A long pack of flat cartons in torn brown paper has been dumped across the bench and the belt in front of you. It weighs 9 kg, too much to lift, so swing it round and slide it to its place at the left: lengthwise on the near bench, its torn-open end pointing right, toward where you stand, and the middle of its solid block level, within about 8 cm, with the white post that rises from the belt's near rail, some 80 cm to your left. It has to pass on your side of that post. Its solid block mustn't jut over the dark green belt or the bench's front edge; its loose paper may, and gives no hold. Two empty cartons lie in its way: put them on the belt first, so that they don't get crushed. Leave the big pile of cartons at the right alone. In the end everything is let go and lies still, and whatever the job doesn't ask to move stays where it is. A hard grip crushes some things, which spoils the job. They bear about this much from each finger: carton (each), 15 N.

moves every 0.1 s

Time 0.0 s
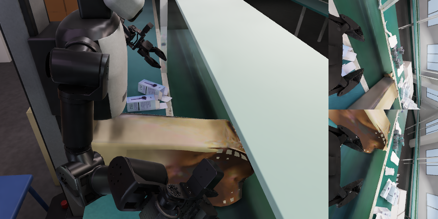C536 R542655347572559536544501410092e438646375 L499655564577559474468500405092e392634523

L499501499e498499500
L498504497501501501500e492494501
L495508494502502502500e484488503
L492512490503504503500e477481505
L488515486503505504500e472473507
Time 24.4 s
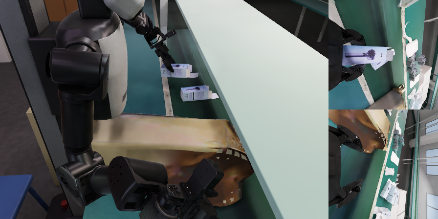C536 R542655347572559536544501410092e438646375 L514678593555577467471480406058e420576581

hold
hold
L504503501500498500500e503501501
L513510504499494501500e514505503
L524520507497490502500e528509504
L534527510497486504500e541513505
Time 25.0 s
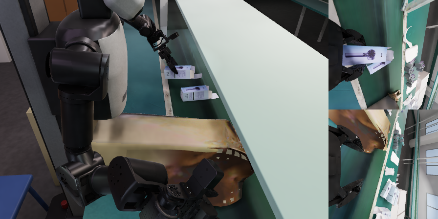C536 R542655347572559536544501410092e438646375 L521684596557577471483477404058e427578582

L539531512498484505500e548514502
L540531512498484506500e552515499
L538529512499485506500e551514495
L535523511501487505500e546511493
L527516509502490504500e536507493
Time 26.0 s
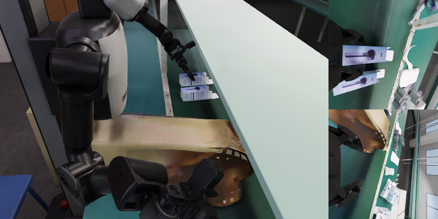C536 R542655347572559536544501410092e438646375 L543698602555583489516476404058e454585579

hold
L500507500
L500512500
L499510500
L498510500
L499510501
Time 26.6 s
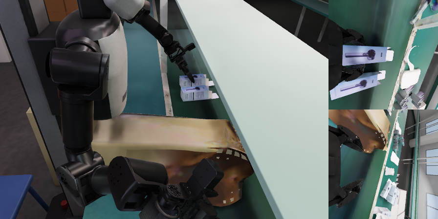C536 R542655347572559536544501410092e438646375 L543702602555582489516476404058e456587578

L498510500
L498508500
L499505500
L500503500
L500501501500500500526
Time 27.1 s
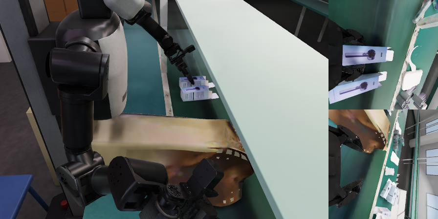C536 R542655347572559536544501410092e438646375 L543705602555583489516476404060e458589577

L499501500500500500526
L499501500500500500521
L499501500500501500508
hold
hold
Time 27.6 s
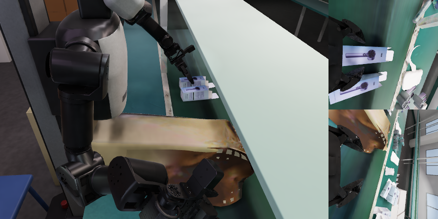C536 R542655347572559536544501410092e438646375 L543705602555583488516476404084e457588577

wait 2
L497495500500500500508
L494490501500500500508
L488479504500499499507
L484472504
L480463505
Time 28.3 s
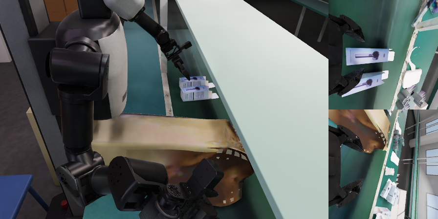C536 R542655347572559536544501410092e438646375 L536698603554583489516477404092e448584580

L479457504
L482457505
L485461504
L490470503
L493476503
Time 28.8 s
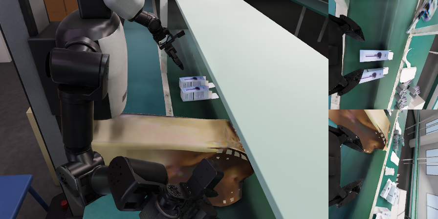C536 R542655347572559536544501410092e438646375 L526682605555583489516476404092e430579582

L498486501
L501493501
L502498500
L501498500
L501498500
L501498500
L501498501
hold
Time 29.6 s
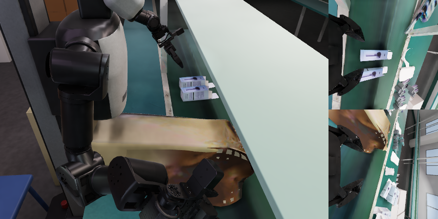C536 R542655347572559536544501410092e438646375 L526679606555582489516476404092e428579582

hold
hold
hold
R500500500500500500460 L500500500500500500460
R500500500500500500460 L500500500500500500460
R500500500500500500460 L500500500500500500460
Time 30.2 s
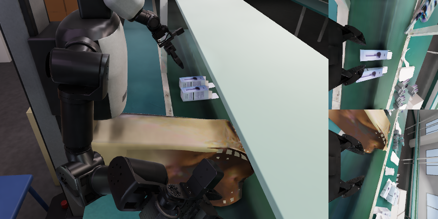C536 R542655347572559536544501410066e438646375 L526679606556582489516476404062e428579582

R500500500500500500460 L500500500500500500460
R500500500500500500460 L500500500500500500460
R500500500500500500460 L500500500500500500461
R500500500500500500472 L500500500500500500475
R500500500500500500486 L500500500500500500489
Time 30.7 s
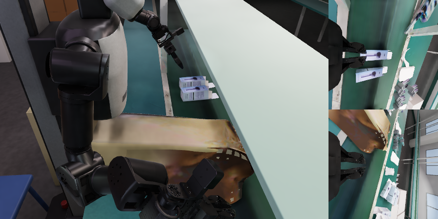C536 R542655347572559536544501410008e438646375 L526679606556582489516476404006e428579582

hold
hold
hold
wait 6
R502499504499498500500e500499497
R505497515498492500500e499497490
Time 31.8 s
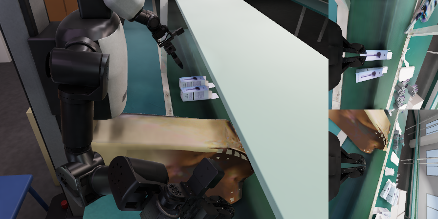C536 R542655348572559538546501411004e438646373 L526679606556582489516476404003e428579582

R508497532497484500500e498494479
R507500549495476500500e496490470
R500507564495469502500e496486463
R486517575496465506500e496481457
R468528579497462509500e497475454
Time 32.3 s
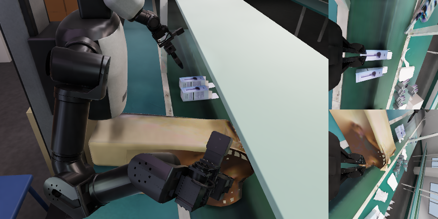C536 R542657378544563564583498445004e436639356 L526679606556582489516476404003e428579582

R445538578498461514500e497470453
R423546569500462519500e499465453
R404547556503464523500e501462456
R390543538504469528500e503459460
R384535520503475530500e505458464
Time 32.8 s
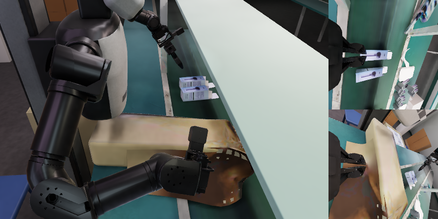C536 R499675408475561575594534504004e436621335 L526679606556582489516476404003e428579582

R385524505502480531500e507458469
R394514494501485531500e509461475
R410505487501490528500e509465480
R428500484500494523500e508470485
R447498485498497517500e506477490
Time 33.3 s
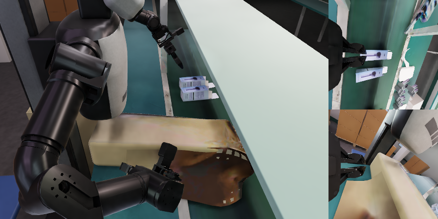C536 R455679406437536569566571523004e440604324 L526679606556582489516476404003e428579582

R469498491498499510500e503486494
R487499496500500504500e501495498
R496499499
hold
hold
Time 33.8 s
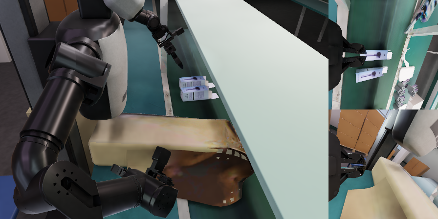C536 R449679405435533568562575523004e441600322 L526679606556582489516476404003e428579582

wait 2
R500500502e501502501
R499501506501500501500e503502501
R496501511502501501500e505502501
R494502515502503501500e507500500
R493502517502504502500e509499500
R491502519502504503500e511499500
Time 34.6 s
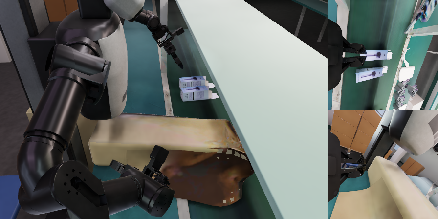C536 R447679412438529573561576523004e444600322 L526679606556582489516476404003e428579582

R491504518501506503500e511498500
R492505516500507504500e511497500
R492506514499508505500e511496500
R494508511498510504500e510494499
R495510507496511504500e508493498
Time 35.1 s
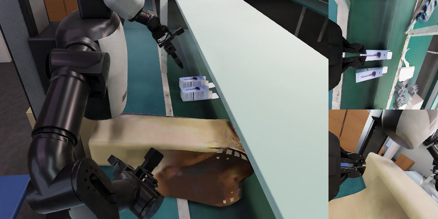C536 R445682420449526582559580512004e448598322 L526679606556582489516476404003e428579582

R496511503494510505500e507493498
R498512501494510505500e506493499
R500513498494510504500e505493498
R499513495493509504500e503493498
R500511494494508503500e502493498
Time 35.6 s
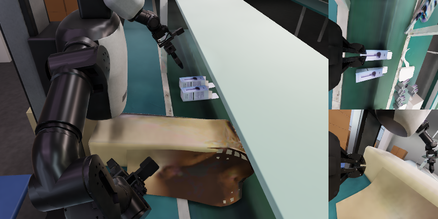C536 R445688420462531587553584493004e451595321 L526679606556582489516476404003e428579582

R500508495495506502500e501495499
R499505496497503501500e501497499
Re501499500
hold
hold
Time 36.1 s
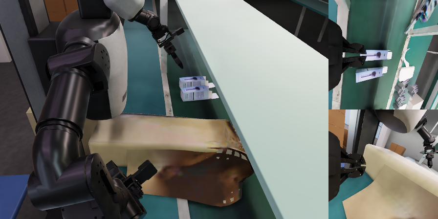C536 R444690419465534587552585488004e451594321 L526679606556582489516476404003e428579582

hold
hold
R500501502
R500501504
R499500505
R499499505
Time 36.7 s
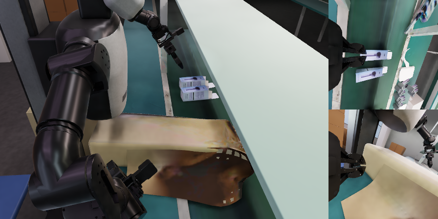C536 R445690420466534587552585487004e451594321 L526679606556582489516476404003e428579582

R498499505
R499500506
R498500506
R498499505
R498499505
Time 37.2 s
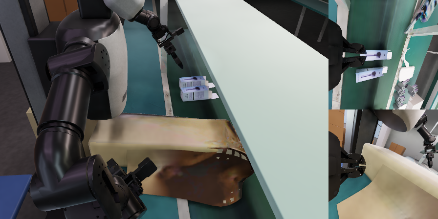C536 R444690422466534587552584487004e452595321 L526679606556582489516476404003e428579582

R498500505
R498499506
R499499505
R499499506
R499500506
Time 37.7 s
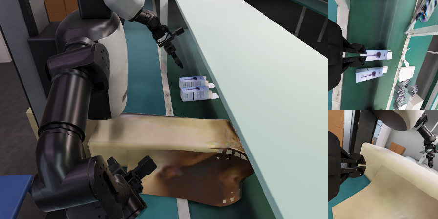C536 R444690425466534587552585487004e452596321 L526679606556582489516476404003e428579582

R498499506
R499499505
R499499505
R499500505
R499500506
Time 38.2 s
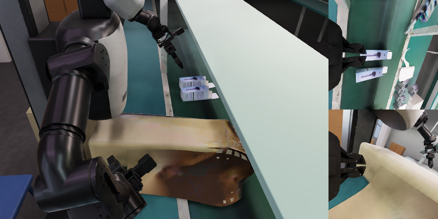C536 R444690427466534587552585487004e452597322 L526679606556582489516476404003e428579582

R499499505
R499499505
R499499506
R498499506
R499499505
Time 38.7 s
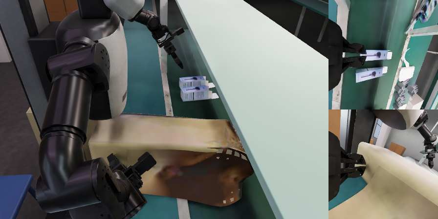C536 R444690429466534587552585487004e452598322 L526679606556582489516476404003e428579582

R499500505
R499500506
R500500500
R500500500500500500500
hold
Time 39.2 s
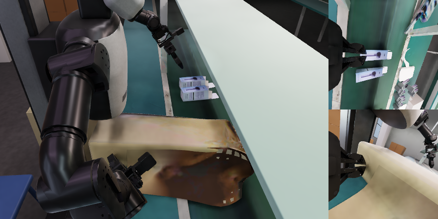C536 R444691429466535587552585487004e452599322 L526679606556582489516476404003e428579582

hold
R499499503
R498499508
R497499511
R497497514
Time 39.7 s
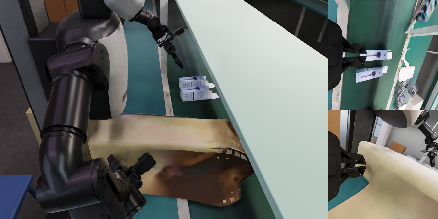C536 R443692429465536587552584485004e452599322 L526679606556582489516476404003e428579582

R496497522e502512505
R495495521
R497492521504500500500e502510504
R497492521504500500500
R496491530505500500500e503515507
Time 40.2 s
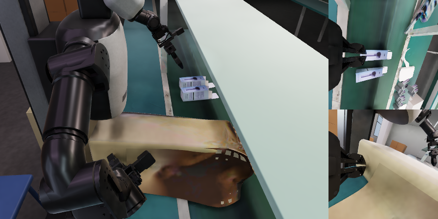C536 R443693430465538586552584484004e453601323 L526679606556582489516476404003e428579582

R496490527505500501500e502512506
R494489540506501500500e503520509
R494490531504501500500
R497491520504501500500
R498492518503501500500
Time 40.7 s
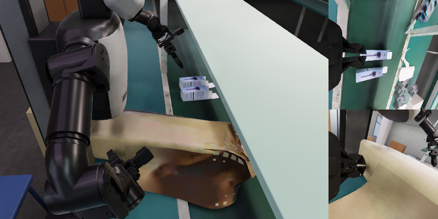C536 R441693437466537587551584484003e453604325 L526679606556582489516476404003e428579582

R498492518503501500500
R498492518503501500500
R498492523504502500500e501511505
R496492523504501500500e500511506
R495493525503501501500
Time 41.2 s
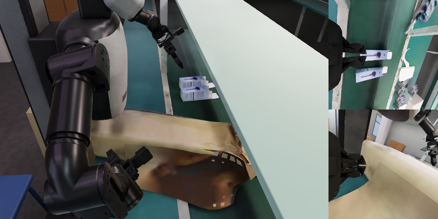C536 R441694439468537587551584483003e453604325 L526679606556582489516476404003e428579582

R495492537504502500500e501520510
R500500500500500500500
R500500500
R499498497
R499502495
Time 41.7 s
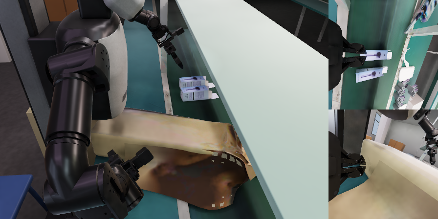C536 R442694437469538587552584482003e453604325 L526679606556582489516476404003e428579582

R498500500
R498500500
R498499502500498501500
R497498505500497501500
R500496509500497500500
R501497510500498500500
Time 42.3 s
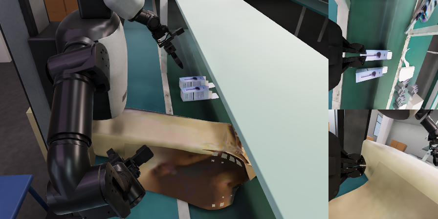C536 R441694439465538586551585484003e454605325 L526679606556582489516476404003e428579582

R501497510500498500500
R500497509500497500500
R501497510501497500500
R502496511501498500500
R503494513502498501500
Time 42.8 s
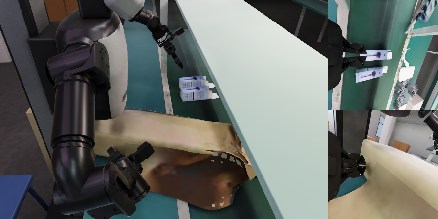C536 R439694441460539583550585484003e456607327 L526679606556582489516476404003e428579582

R504491514502498500500
R504490515503498500500
R504488516503498500500
R505487517504498500500
R505486517504498500500
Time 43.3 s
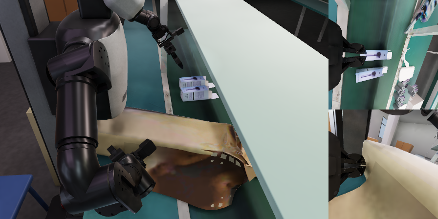C536 R439694443455539580549586485003e458609329 L526679606556582489516476404003e428579582

R505485519504498500500
R505484519504498500500
R505485520505500499500
R505486521505501499500
R504487521505502499500
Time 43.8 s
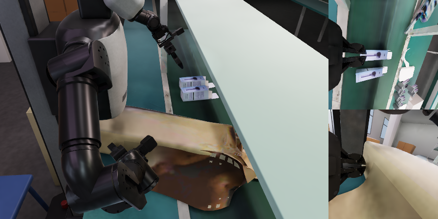C536 R439693446453539579549586487004e460611330 L526679606556582489516476404003e428579582

R504488521505502500500
R504489520504503500500
R504489520504503499500
R505489522504503499500e501507505
R503489525505503499500e501509507
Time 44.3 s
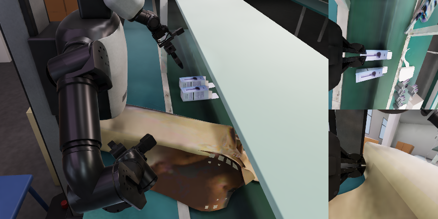C536 R438693449455539580549586486003e460613331 L526679606556582489516476404003e428579582

R503491524504503499500
R504491519504502499500
R504491518503502499500
R505491517503503499500
R505490516503503499500
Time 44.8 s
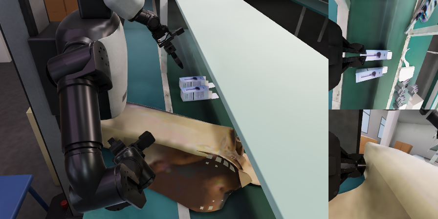C536 R438693453457539581549586485003e460615333 L526679606556582489516476404003e428579582

R505491517504502499500
R505490518504502499500
R506490518504503499500
R505491518503503499500
R506490518503503499500
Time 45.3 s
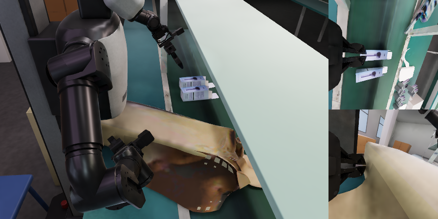C536 R437693456458539582549586484003e460617334 L526679606556582489516476404003e428579582

R506490518504502499500
R506490518504502499500
R507490518504503499500
R507490516504503499500
R508489516503503499500
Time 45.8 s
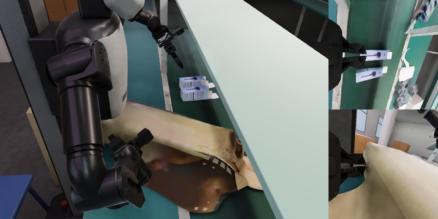C536 R437693459460539583548586483003e460618335 L526679606556582489516476404003e428579582

R508489517503503499500
R508489517504503499500
R508490518504503499500
R508490520504503499500
R508490520504503499500
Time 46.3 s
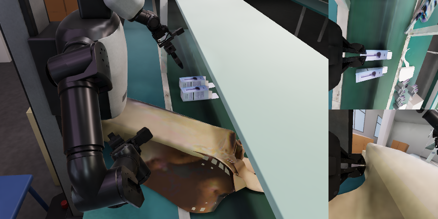C536 R437692461461538584548586482003e459619336 L526679606556582489516476404003e428579582

R510491524504504499500e500509508
R510490525504504499500e499510508
R510489526504505499500e499510509
R513487541506506498500e499518515
R506490529504504499500
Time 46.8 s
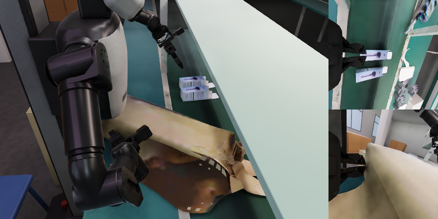C536 R437692466464538585547586481003e458622338 L526679606556582489516476404003e428579582

R507493518503503499500
R508493517503504499500
R509493517503504498500
R510492516503504498500
R511492516503503498500
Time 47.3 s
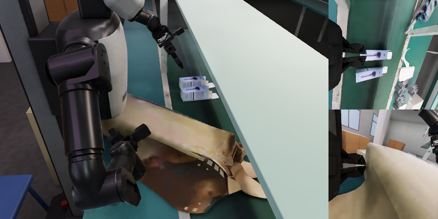C536 R437693470467538586547586480003e457624339 L526679606556582489516476404003e428579582

R511491514503503499500
R511491513503503499500
R512491514503504498500
R512491515503504498500
R512491515503503498500
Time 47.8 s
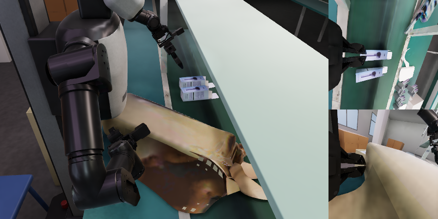C536 R437693472468538587546586479003e457625340 L526679606556582489516476404003e428579582

R512491515503503498500
R512491514503504499500
R512491514503504499500
R513491515503504498500
R513491515503503498500
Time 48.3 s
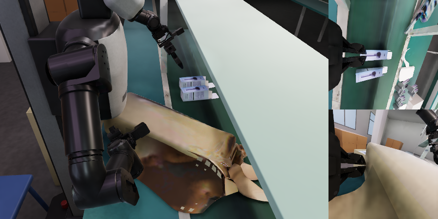C536 R437693474470539587545586478003e456626341 L526679606556582489516476404003e428579582

R513491515503503498500
R513491515503504498500
R513491513503503498500
R513491510504503498500
R513491510503502498500
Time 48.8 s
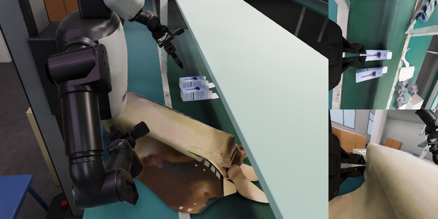C536 R437693475471538588545586477003e456627342 L526679606556582489516476404003e428579582

R513491510503502499500
R500500500500500500500
hold
R501499500
hold
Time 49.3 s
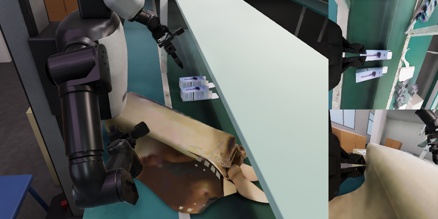C536 R437693475471538588545586477003e456627342 L526679606556582489516476404003e428579582

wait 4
R502498503
R502497506501502500500
R503497508501503500500
R504495510501503499500
R507494511502504499500
R509492512503504499500
